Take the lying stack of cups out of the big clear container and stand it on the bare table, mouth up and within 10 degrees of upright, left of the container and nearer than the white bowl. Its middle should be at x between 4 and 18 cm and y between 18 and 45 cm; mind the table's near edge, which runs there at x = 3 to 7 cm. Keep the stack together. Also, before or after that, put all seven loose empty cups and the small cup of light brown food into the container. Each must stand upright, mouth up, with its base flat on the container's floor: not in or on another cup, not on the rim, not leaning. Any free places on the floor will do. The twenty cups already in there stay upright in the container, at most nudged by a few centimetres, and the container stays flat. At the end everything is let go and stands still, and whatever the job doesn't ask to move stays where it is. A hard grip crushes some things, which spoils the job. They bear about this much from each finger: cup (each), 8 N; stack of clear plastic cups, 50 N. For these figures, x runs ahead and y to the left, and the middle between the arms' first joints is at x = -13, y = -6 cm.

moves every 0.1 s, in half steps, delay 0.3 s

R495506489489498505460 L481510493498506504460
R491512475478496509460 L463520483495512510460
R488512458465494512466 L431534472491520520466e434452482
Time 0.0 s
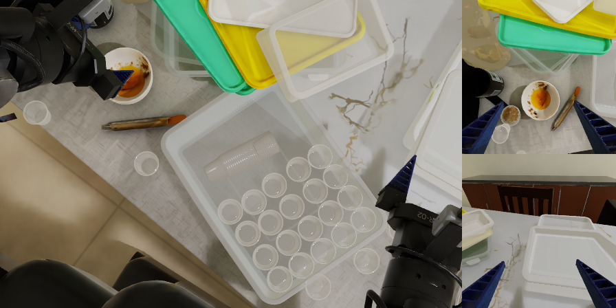C581 R582694275540525588591497459104e533687153 L453700325541584537567500426103e388676264

R483518447454492517485 L410544462487530525484e419434475
R484518437451494519494 L394554458483532529494
R485520431449498520500 L393556456483532529500
R485526420448508526500 L395554457485532528500e446434475
R487530411446516527500 L400550457485530528500e448426481
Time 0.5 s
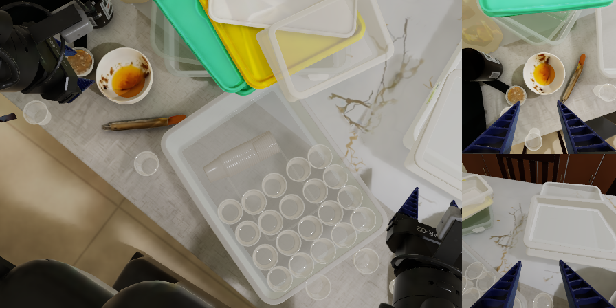C581 R578701264530557577593498465056e545684154 L438707318534591523550503413055e378668261

R494534407457534525500e553470521 L421540464488522522500
R500534406466548521500e558446480 L445528473491516515500
R498542414473550517500 L473514486495508508500e483466499
R504544427479554511500 L491506496e486466504
R499542453484542508500e521472489 L496502498
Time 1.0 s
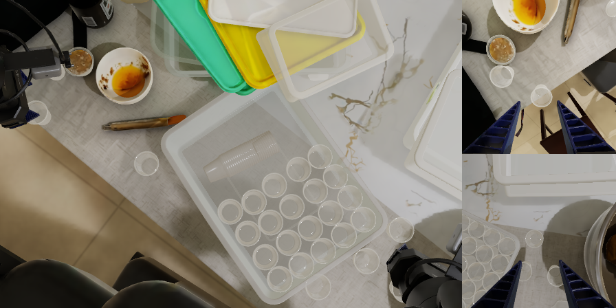C581 R574710241521590539584504446055e563677162 L415719309516599505524501403055e368655256

R500536474489528505500e516482499 L498502497
R499520491495512503500
R501506497
hold
hold
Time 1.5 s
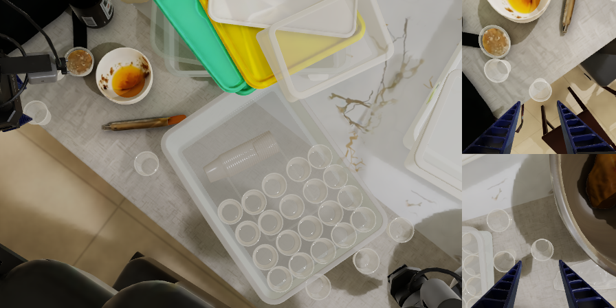C581 R574720227523596517558500419055e570669159 L413720308514599503522500403055e366651256

hold
R504518502 L499518498
R508534502 L498534497
R505554497e506484482 L499554494
R502566496e508482483 L498564497
R504554491497502499495 L501552497499500498495
R500540493498502501495 L502536499500500500495
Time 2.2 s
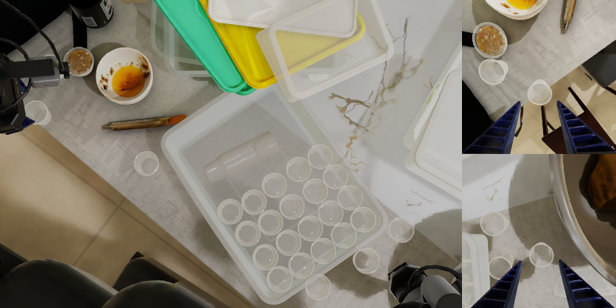C581 R575726229522596517558501419055e569669157 L412727307513599504522501403055e366653255

R496520498498500501494 L501518502500500500494
R498508497498500501494e504494500 L503504501499500498494
R498502501500500500494e506492499 L501498502500500500494
R502500499500500500494 L502498503502500499494
R500500500500500500494 L502500503502500499494
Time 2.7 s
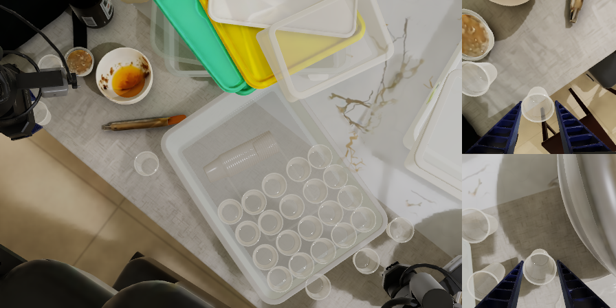C581 R576735228522596516558500419048e569668156 L412735307513599503522500402048e367656253

R502500499500500500495 L501500502500500500495
hold
hold
R500474500500500500495 L498474501500498500495
R500448500500500500507 L500448500500498500507
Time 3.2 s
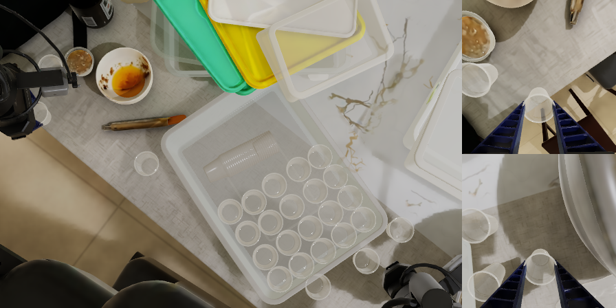C581 R576735228522596516558500419040e571666156 L412735307514599503522500402041e367656254

R503434505 L499436503
R502436503e539450509 L498438501
R503460505e532458506 L498464501
R503486505 L498490501
R497500502
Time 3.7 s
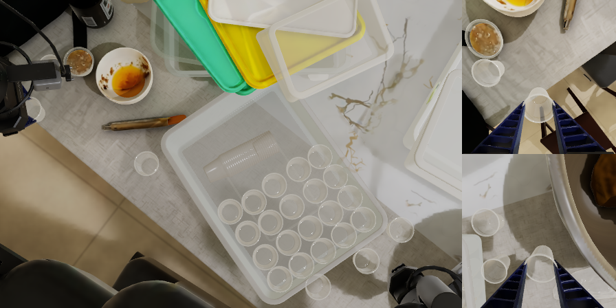C581 R575723227522596515557500418039e573663156 L412723307514599503523499403040e366653254

hold
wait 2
L520496494500506500500
L541492491500510500500
L574484487500518500500
L596480480500524500500
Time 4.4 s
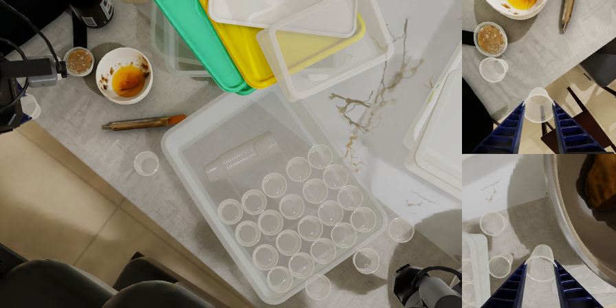C581 R576722227522596516558500419039e577659157 L413722307514599503522500403040e366651256

L613476477502528499500e531482587
L618476473502530499500e544478600
L618480473502532499500
L620486472500530500500
L623492475502530499500
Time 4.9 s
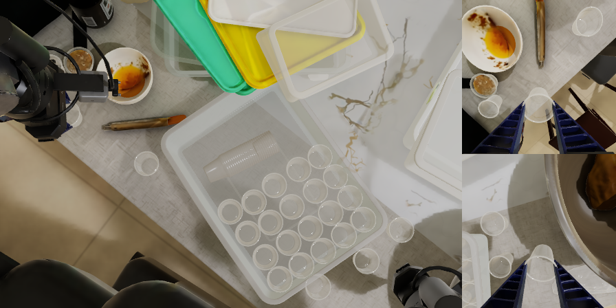C581 R576722228522596516558500419039e577659157 L435717302514599500505499400040e372651271

L624496476502530499500e611518579
L621500474500528500500e616508569
L619504475500530500500
L607534478500530500500
L591562483502528499500
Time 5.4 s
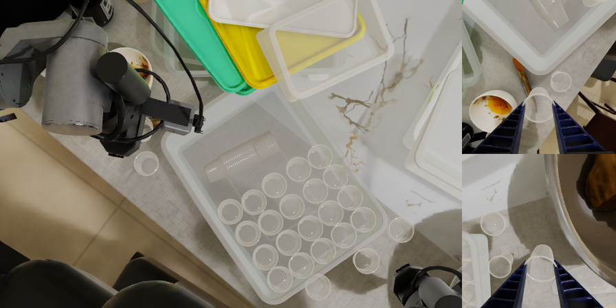C581 R576722228522596516558500419039e577659157 L469715294513599496476500403040e398657292

L548574486501514502500e543508504
L516574495499504503500e511500503
L498554504
L499536498
L500518500500500500514
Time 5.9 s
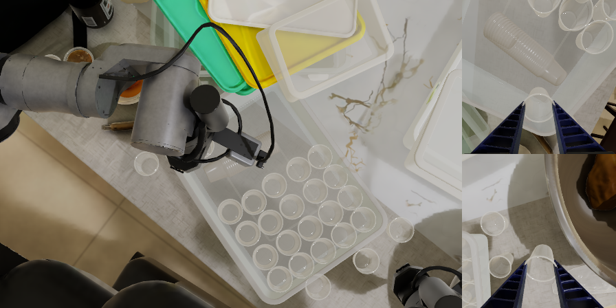C581 R576722228522596516558500419039e577659157 L488729290513599495459500409040e417662297

L499508498500500500514
L500502500500500500508
hold
hold
hold
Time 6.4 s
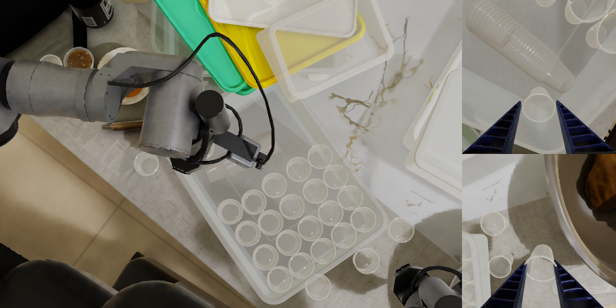C581 R576722228522596516558500419039e577659157 L487734290512599494459500409053e416663296

L500478500
L502454499499500498500
L483436525497488480500
L458432543492476465500
L423462562491472463500
L407488574494470464500
L390502576495464473500
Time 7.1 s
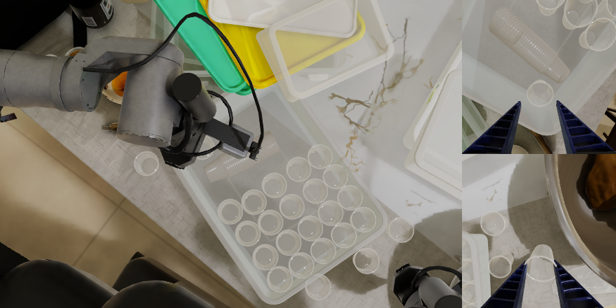C581 R576722228522596516558500419039e577659157 L485724292522597492464500407053e408658296

L386504574493460478500
L383504569496456486500
L377504567497452492500
L375504557496450498500
L371504555496444505500
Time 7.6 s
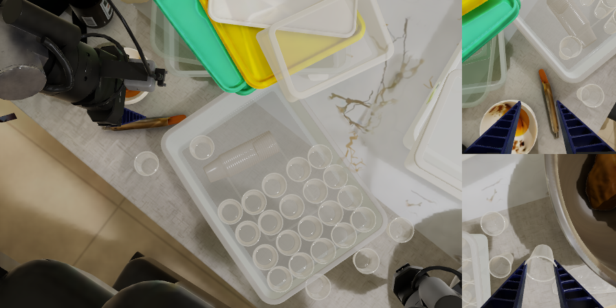C581 R576722228522596516558500419039e577659157 L457721312552585500500501400053e373637278

L379506548498444508500
L384508544499446510500e479498452
L414512535498458508500e488506470
L443512529499472506500
L474506514499486503500
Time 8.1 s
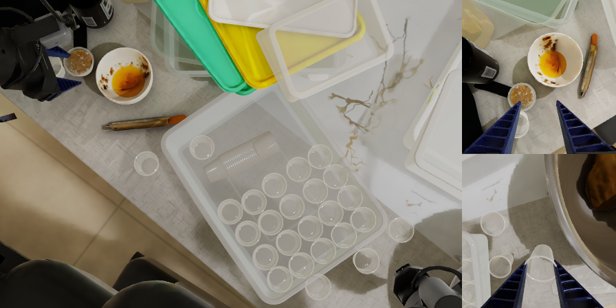C581 R576722228522596516558500419039e577659157 L429722325546587521543499410053e364628266

L490502504
hold
hold
hold
L501524502
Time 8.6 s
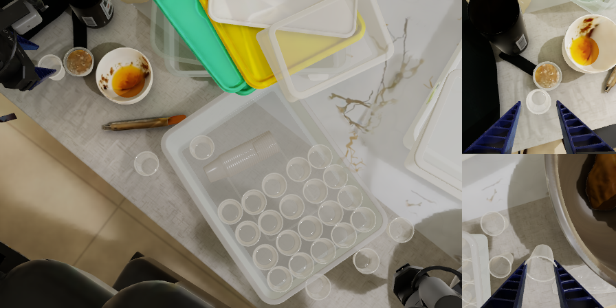C581 R576722228522596516558500419039e577659157 L419724329538588527558500419053e363629263

L501548502
L499554498498500501495
L500548500500500500495
L501526502500500500494
L501508502500500500494
L502500503500500500494
L501500502500500500494
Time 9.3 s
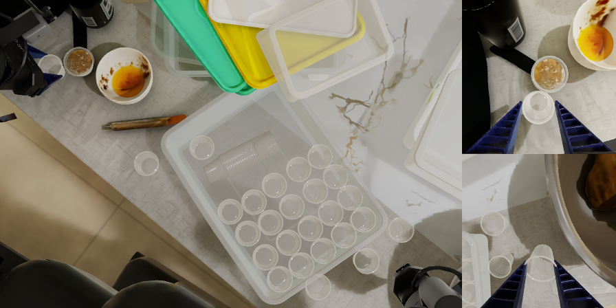C581 R576722228522596516558500419039e577659157 L418734329538588527558500419049e364634265

L500500500500500500494
L500500500
hold
hold
L500474500500500500495
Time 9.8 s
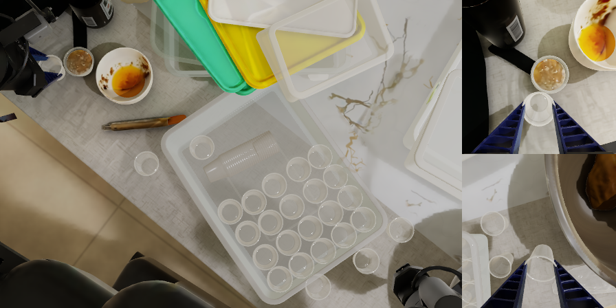C581 R576722228522596516558500419039e577659157 L419735330538588527558500419040e364634265

L500448500500500500507
L501436502
L499438498e492476479
L500464500e495494484
L501490502
L501502497
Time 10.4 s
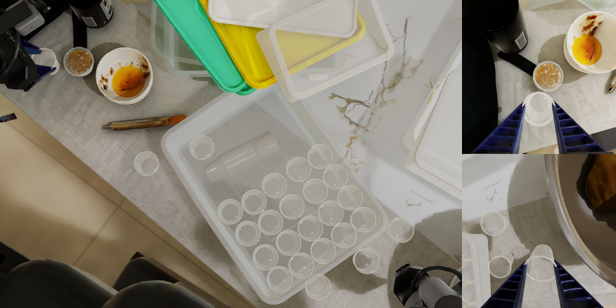C581 R576722228522596516558500419039e577659157 L418723330538589527558500419040e363628264

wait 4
L522492493
L544484487
L581472478502500499500
L606464469500498500500
L622458461500500500500
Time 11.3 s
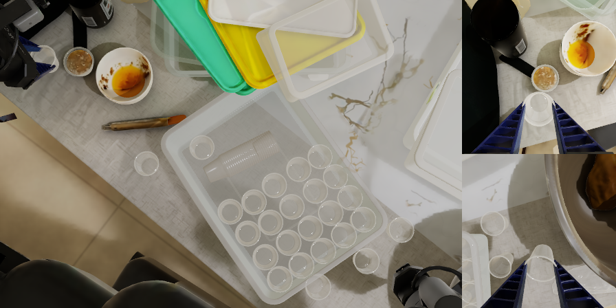C581 R576722228522596516558500419039e577659157 L423720328538588527559500419040e364627265

L623458463e537494567
L612464463502502499500e540504564
L599468469
L596478461500500500500
L605482453
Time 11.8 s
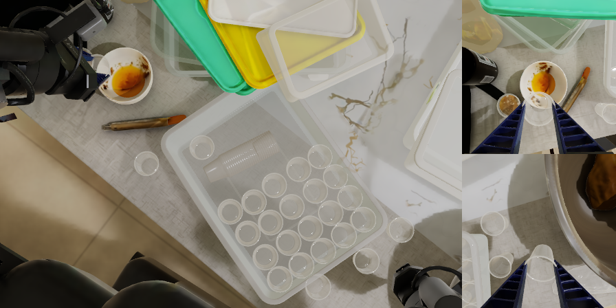C581 R576722228522596516558500419039e577659157 L451711320537588529563500422040e372628278

L620488446501492497500
L627492447502484499500
L634494454502472499500
L635496470502456499500
L621508483500444500500
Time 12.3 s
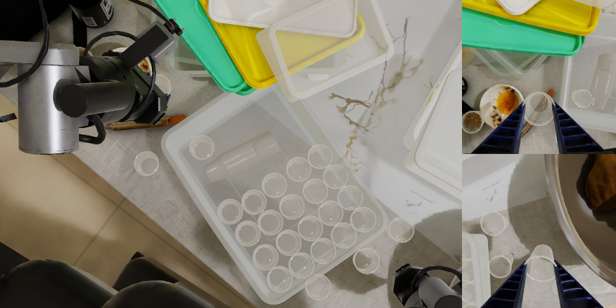C581 R576722228522596516558500419039e577659157 L475708310534589532569500427040e390646291

L610520490500438500500e681470521
L578558496501434502500
L552586503503434505500
L520602494499458506500e560524467
L507594503500480504500e522514482
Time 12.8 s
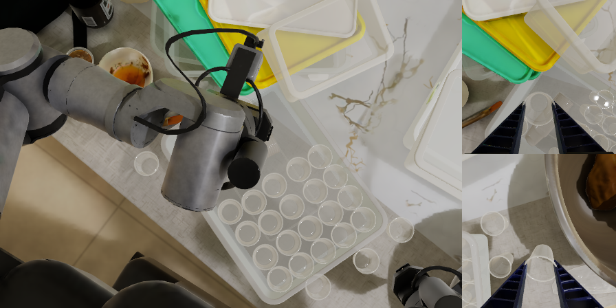C581 R576722228522596516558500419039e577659157 L506711303516588544595497470040e436660298

L496566505502492503500
L496542500
L497522502500500500515
L497510499498500501515e503482512
L497504502498498501509e505480511
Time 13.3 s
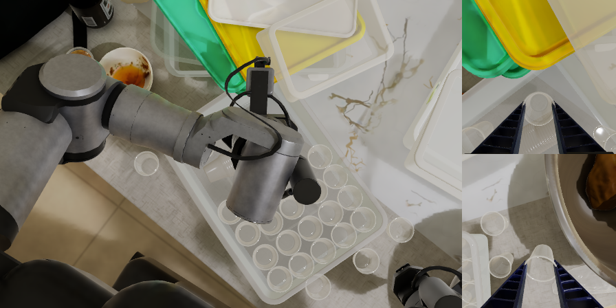C581 R576722228522596516558500419039e577659157 L512732303502588547600500496040e450664292

L500498507
hold
hold
hold
L498476501501502502500
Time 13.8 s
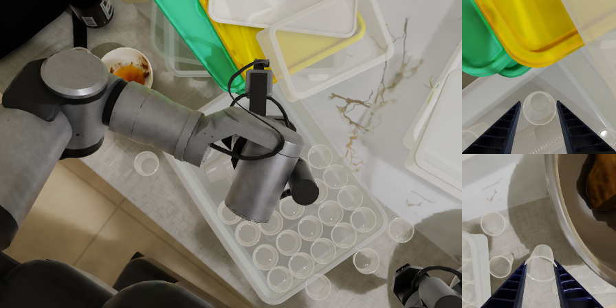C581 R576722228522596516558500419039e577659157 L511734303502589546600500497054e450662294

L497452499501506502500
L499450487495528510500
L492460472489550524500e507442531
L490466469488558526500e512434530
L489470471491560527500
L487482464489560528500
L486488462488560526500
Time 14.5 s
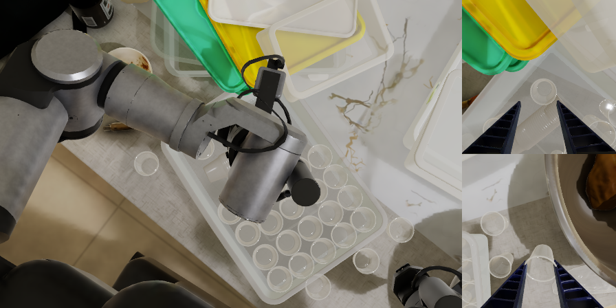C581 R576722228522596516558500419039e577659157 L509725299501591540595511471054e451655297

L486498466488558526500e519454507
L488506470490556525500e525454503
L493508488496542519500
L495514492495528515500
L498510497497514507500
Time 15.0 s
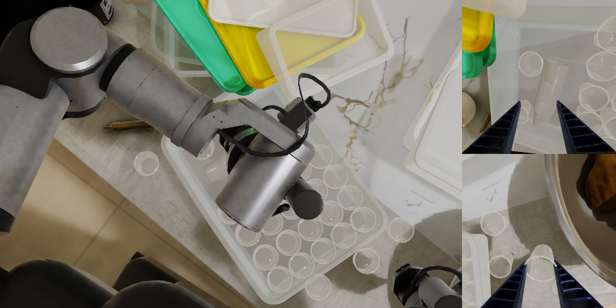C581 R576722228522596516558500419039e577659157 L506722289498595530559525423054e455645300

Le506488501
Le504486502
hold
hold
hold
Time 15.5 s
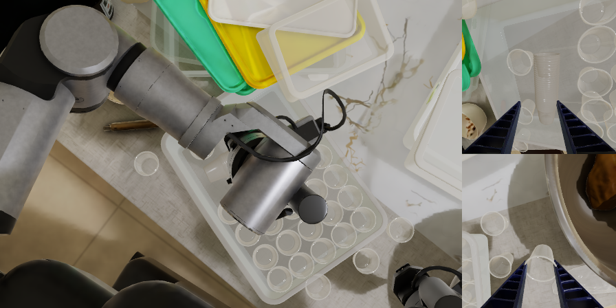C581 R576722228522596516558500419039e577659157 L505724287495596528542527413054e457642300

L500518500
L501536502500498500500
L497554499
L497562499
L496552498
L497540499
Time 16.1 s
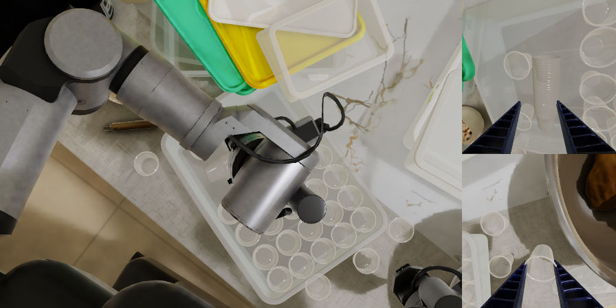C581 R576722228522596516558500419039e577659157 L505729288495596528543527414054e458643299

L500520500498500501476
L499508498499500503476
L502502499500500500487
L502500499500500500488
L502500499500500500488
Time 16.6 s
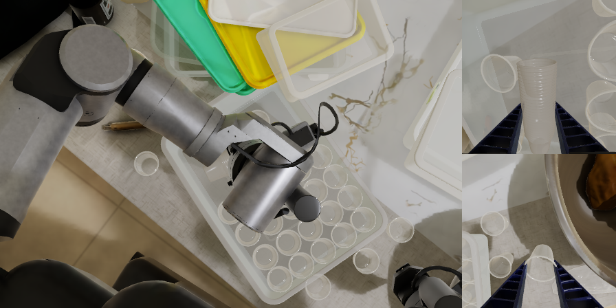C581 R576722228522596516558500419039e577659157 L505738288494596528543527414043e458648297

hold
L501486490
L502472480
L502444485
L503424493
L506432501e504448514
L504448500e505450508
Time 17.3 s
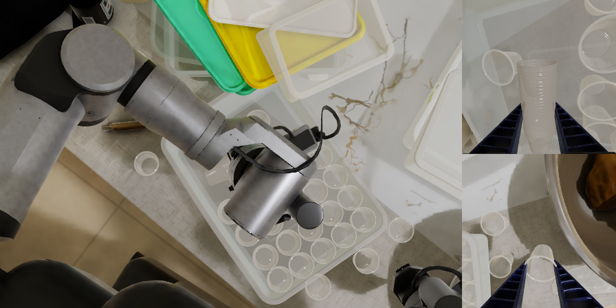C581 R576722228522596516558500419039e577659157 L505734285493596527543528414042e459646297

L500474504
L500492504
hold
hold
R485488514498490501500 L484490520500504488490
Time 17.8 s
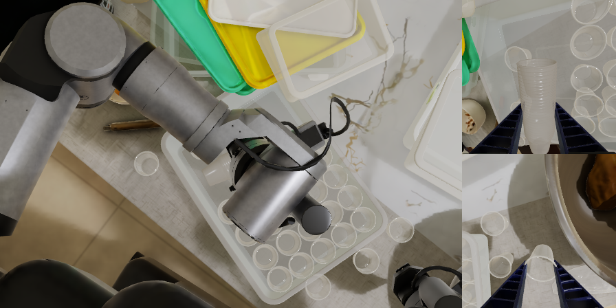C581 R576722228522596516558500419039e577659159 L505722284494596528543527414042e456637301

R472476527497478502500 L471482537500506477490
R444470549497458502500e532480570 L447476554500508462490
R422470563494444501500e534480596 L433470563500512451490
R410480571491438501500 L413470564503508451490
R398492575492436503500 L406472561504502453490
R400500577492438505500e490500627 L397482555507494458490
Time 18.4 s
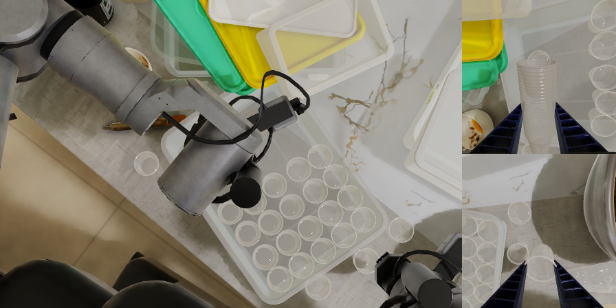C581 R566717235517597517575499434039e580658168 L499717295518594529544518412042e436632305

R402500578490442504500e483484628 L393488551510486463490e342450410
R407500582490448504500 L400498532509482473490e396458421
R407500584490450506500 L413502526509480480490
R416500588489458505500 L423506517508480483490
R421500592487464506500e440456615 L422508518509478485490
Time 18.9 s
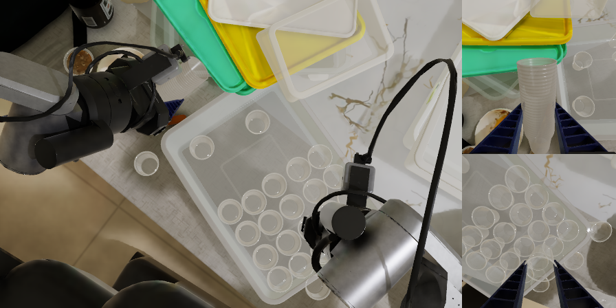C581 R540716255503599516599499485039e578658201 L475710313553576539552507415042e386619294

R431502597485476507500e435444607 L409512517510470486490
R450502605486488504500 L397514520513462487490
R461526581485492507500 L380516519517456482490
R475550558485496507500 L366518520519452478490
R494572528489502505500e452496525 L368532507532462475490
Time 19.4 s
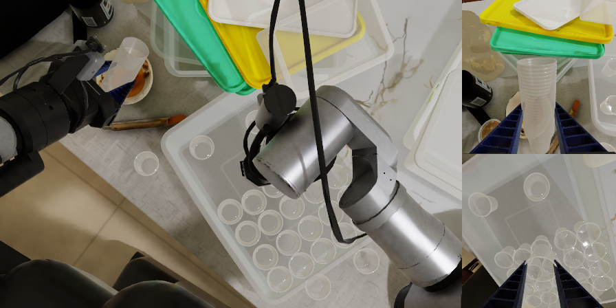C581 R517716279492600504598507520039e562652230 L454710320554560559572505431042e376615284

R503580508494502501500e476508508 L382536496546476471490
R513562499 L403544481548488475490
R502540496 L425540478551498480490e497644431
R502520499500502500515 L447532483541502486490e501612431
R501508497500502500515 L453522489532498492490
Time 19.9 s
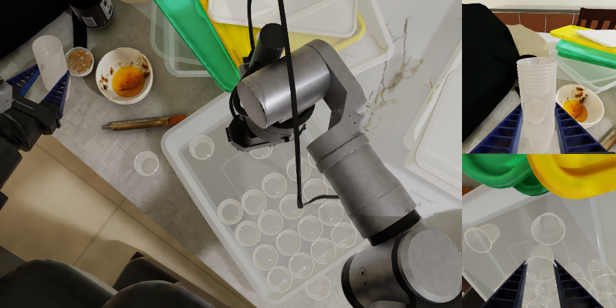C581 R512731289488599494596513523039e547650240 L423715322542517589591498458042e373638278

R502504499500500500509 L477508498518500496490
R502502499 L492506498
R503502498
R503502498
hold
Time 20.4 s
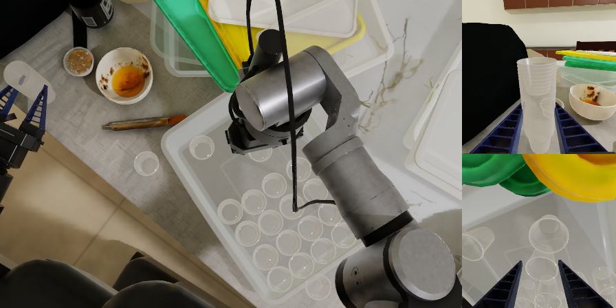C581 R512734289488599495597513523054e545652240 L415720319544493590590500456042e374659267

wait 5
R503476498 L500506500499500498507
R505452497502496499500 L500514500
R539438480512470497500 L500518500
R571436458520444497500 L499518503
R586456434521438496500 L500510504501500502528e493506478
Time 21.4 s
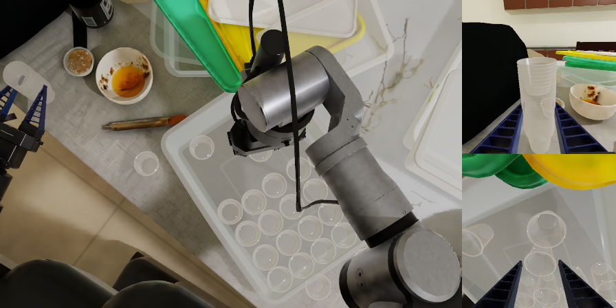C581 R514731288488599494597513523054e549651238 L414720319544493590590500456043e374660266

R579472422522438498500 L500510500498500504527e488500477
R592488421520464502500 L494502499498498501516
R605496427515488505500
R614500433511502507500
R614500438510508508500
